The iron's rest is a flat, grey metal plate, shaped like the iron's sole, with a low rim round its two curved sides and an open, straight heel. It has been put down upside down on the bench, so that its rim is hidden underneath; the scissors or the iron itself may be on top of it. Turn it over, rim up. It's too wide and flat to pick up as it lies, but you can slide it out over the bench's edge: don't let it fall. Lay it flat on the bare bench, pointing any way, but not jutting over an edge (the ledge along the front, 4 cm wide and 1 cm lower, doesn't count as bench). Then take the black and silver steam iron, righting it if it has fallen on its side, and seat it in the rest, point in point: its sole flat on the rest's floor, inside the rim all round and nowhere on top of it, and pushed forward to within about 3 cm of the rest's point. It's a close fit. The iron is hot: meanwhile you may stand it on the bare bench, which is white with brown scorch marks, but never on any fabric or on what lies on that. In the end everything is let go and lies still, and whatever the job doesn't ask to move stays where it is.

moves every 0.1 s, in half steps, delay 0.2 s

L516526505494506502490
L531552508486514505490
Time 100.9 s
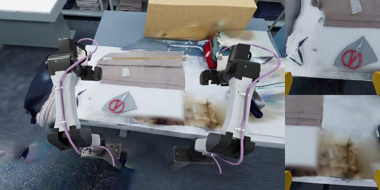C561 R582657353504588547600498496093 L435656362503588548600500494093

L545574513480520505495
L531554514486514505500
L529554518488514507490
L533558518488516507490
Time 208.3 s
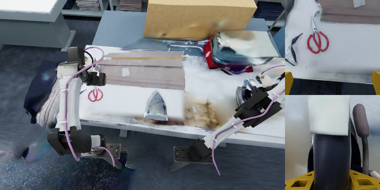C561 R657698355494596529599501516029 L437669362502589545600500495092

R391492489498504502490
R387478487
R397476486500506496490
R407486488500506494490
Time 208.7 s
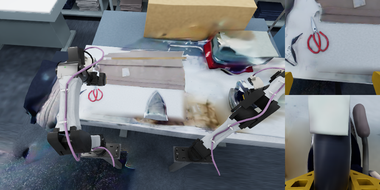C561 R645701354492596528599504516029 L437669362502589545600500495092

R413498485498508496490
R413510483496508498490
R413516481492508499490
R413518479492508499490
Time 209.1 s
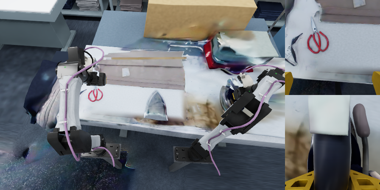C561 R631696354494595530599502515029 L437669362502589545600500495092

R415518481492508497490
R415518481494508496490
R417518483492510495490
R419522483492510495490
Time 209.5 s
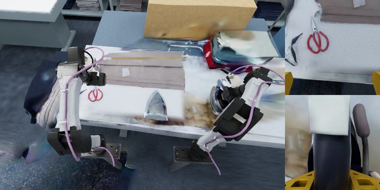C561 R613695353493595530599503515029 L437669362502589545600500495092

R421524483492510497490
R423528483492510497490
R425530483490512497490
R425532485490512495490
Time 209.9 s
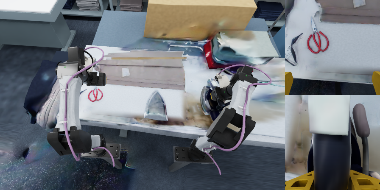C561 R598693352493595530599502514029 L437669362502589545600500495092

R425532487492512495490
R423534487492512495490
R421536489490512497490
R419538489490512497490
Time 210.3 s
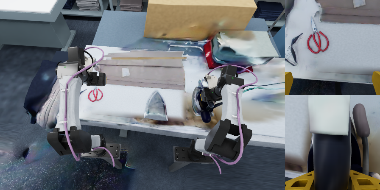C561 R584692350495595530599501513029 L437669362502589545600500495092

R427536491490514495490
R439532490491518491490
R447530491493520486490
R447532493495520482490
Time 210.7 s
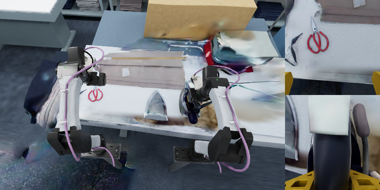C561 R566693349490595528599506515029 L437669362502589545600500495092

R447532493495520482490
R446532497495520482490
R448530501497522482490
R448530507497522480490
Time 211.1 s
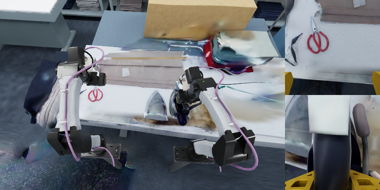C561 R553692347489596527599507515029 L437669362502589545600500495092

R447530513499522478490
R445526521501522478490
R440518528505520480490
R442512534509520479490
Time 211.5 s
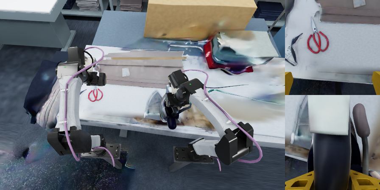C561 R537694342489597522599508513029 L437669362502589545600500495092

R450510537511520479490
R464514536511518479490
R478524533511518477490
R488528531510516475490
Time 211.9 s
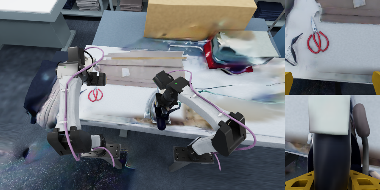C561 R524694341489597521599509510029 L437669362502589545600500495092

R494532532510514475490
R496528534513510477490
R500524536515510477490
R504526538515508477490
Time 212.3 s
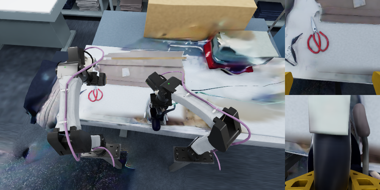C561 R518695340490598519599509506029 L437669362502589545600500495092

R509530542517508479490
R513536541517506479490
R513540541517506479490
R513542539515506479490
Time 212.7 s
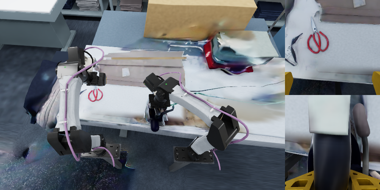C561 R517696340491598519600508505029 L437669362502589545600500495092

R516542537515506477490
R518542533513506477490
R520544533512506475490
R520544531512506475490
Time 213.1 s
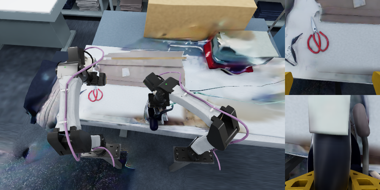C561 R516696341490597521599510505028 L437669362502589545600500495092

R520544531512506475490
R522540529511506477490
R523526523511504479490
R523508519511504483490
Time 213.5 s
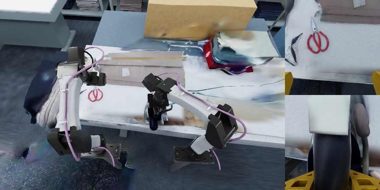C561 R516698342492597521600507505028 L437669362502589545600500495092

R521496515511504487490
R517494511509502489490
R514496507505502492490
R512496503504500494490
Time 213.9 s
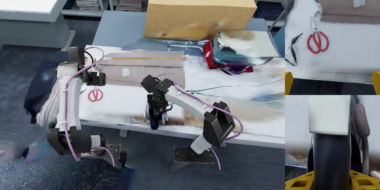C561 R517702344498597523600502504028 L437669362502589545600500495092

R508496499
R506498500
R506498498
R504498498
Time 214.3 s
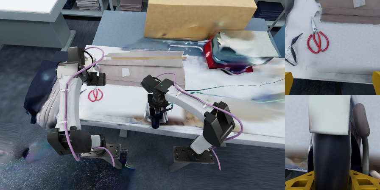C561 R518701345500597526600499503028 L437669362502589545600500495092

R504498498
R504498496
R504498496
R504498496
R504498498
R504498498
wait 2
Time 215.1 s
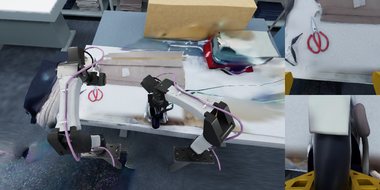C561 R518701345501597526600499503028 L437669362502589545600500495092

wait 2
R500512494
R497526488
R497534488
R496532492
R492516501504502506490
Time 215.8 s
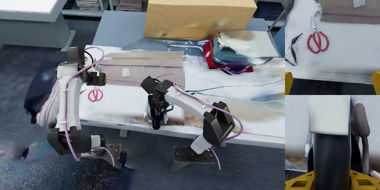C561 R519704344502597525600497504028 L437669362502589545600500495092

R487504509506504508490
R487500519507504510490
R490500525504504508490
R494502530502502506490
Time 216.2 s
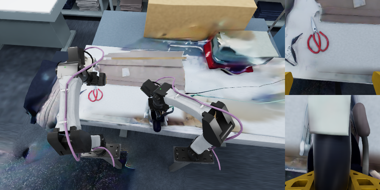C561 R520707343503597524600496505028 L437669362502589545600500495092

R494502534502502506490
R493502541502502506490
R489504545502502506490
R483504547502500506490
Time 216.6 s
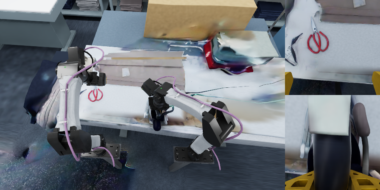C561 R520707344503597525600496504028 L437669362502589545600500495092

R479500551503500508490
R479500545503500508490
R479500541503500508490
R478500539503500508490
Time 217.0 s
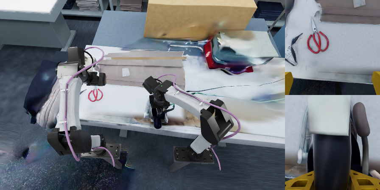C561 R521707348504597525600495503028 L437669362502589545600500495092

R481502541501500508490
R480502537501500508490
R480502533503500508490
R480508525501500508490
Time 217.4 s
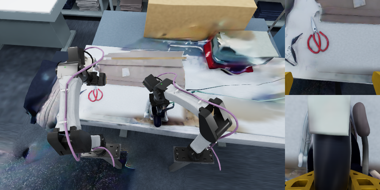C561 R521707350504597525600495503028 L437669362502589545600500495092

R479514523501500508490
R479514523501500508490
R479514523501500508490
R479514523501500508490
R479514523501500508490
R479514523501500508490
R481512519501500508490
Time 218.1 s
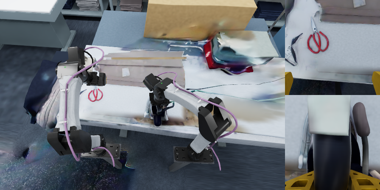C561 R521707351504597525600495503028 L437669362502589545600500495092

R485512513501500508490
R490512505
R498508494
R499508488
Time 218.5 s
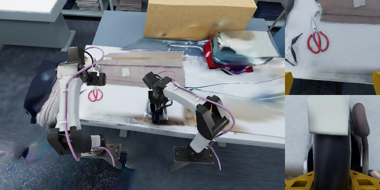C561 R519708355500596527600499503029 L437669362502589545600500495092

R499508488
R499508488
R501508490
R501508490
R503508490
R503508492
R503508492
R503508492
R503508492496500498537
R503508492496500498537
R505508490496500496530
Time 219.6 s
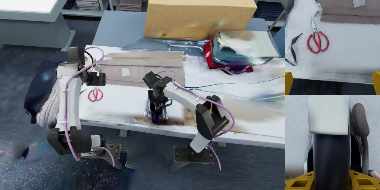C561 R519708355500596527600499503029 L437669362502589545600500495092

R519512477489500491500
R522514473487500489500
R522514475489500489500
R522514475489500489500
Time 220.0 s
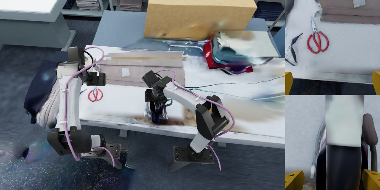C561 R516707357495595531600504503064 L437669362502589545600500495092

R521476477489500489500
R517434483492500493500
R511396491496500494500
R508376496
R482386497506502498508
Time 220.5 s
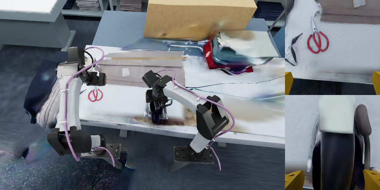C561 R518704355499596527600500503064 L437669362502589545600500495092

R462402494510502497508
R442430496514502495515
R440456506514506493511
R449472513513508491506
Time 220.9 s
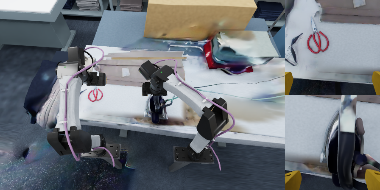C561 R512686355495595531600503506074 L437669362502589545600500495092

R471480516514510493500
R477476517516510495511
R479474519516510495511
R473472522516508497506
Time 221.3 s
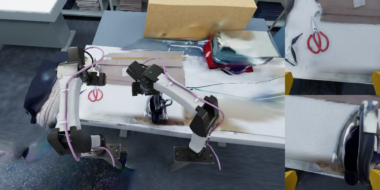C561 R502683354496594534600501507084 L437669362502589545600500495092

R475476520514508497500
R483482517512508497500
R487482519512508497500
R487482519512508497500
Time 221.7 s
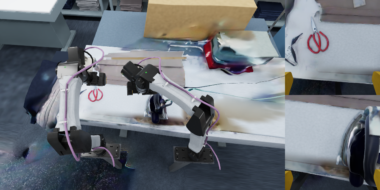C561 R497681354497592538600501506091 L437669362502589545600500495092

R487482519512506497500
R485482517512506497500
R489484517510506497500
R495486516510506497500
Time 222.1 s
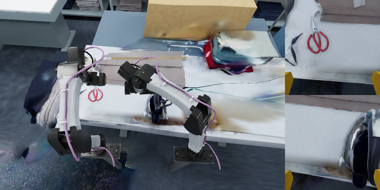C561 R495679355497591540600500506091 L437669362502589545600500495092

R499488516508506497500
R503490516508506497500
R501490516508506497500
R501490516508506497500
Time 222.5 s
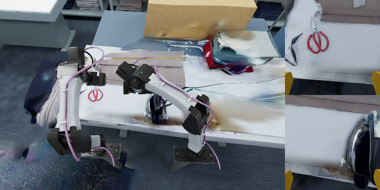C561 R493679355498591541600500505091 L437669362502589545600500495092

R501490514506504498500
R501494508
R502498504
hold
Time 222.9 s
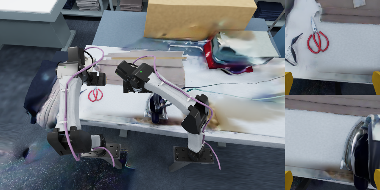C561 R493678357499590544600499504091 L437669362502589545600500495092

hold
hold
hold
hold
